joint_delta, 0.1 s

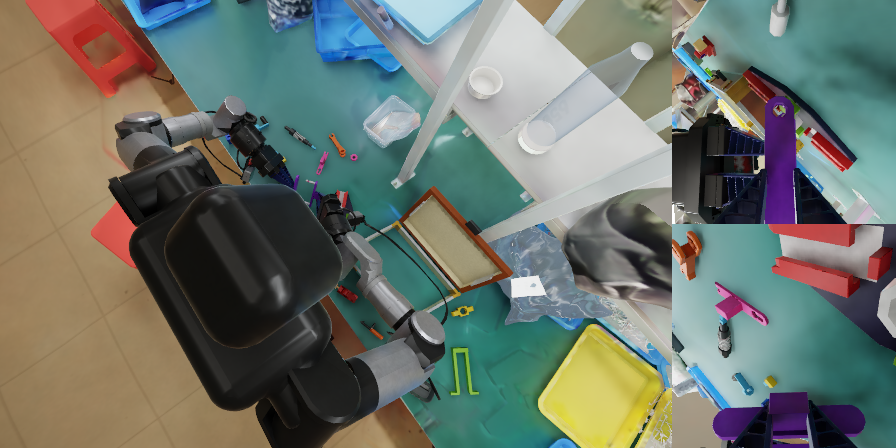R joints -55 -27 88 -101 -8 28 74, 256 180 71, 26 74 -62, -60 -38 -70, 22. L joints 9 55 -10 -75 129 77 -19, 204 261 79, 13 -88 -46, 54 45 -71, 18. Camera 118 -109 1044, 13 19 -97, 81 -58 0

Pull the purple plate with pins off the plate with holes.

R500500500500500500500478 L501501503501502501501482
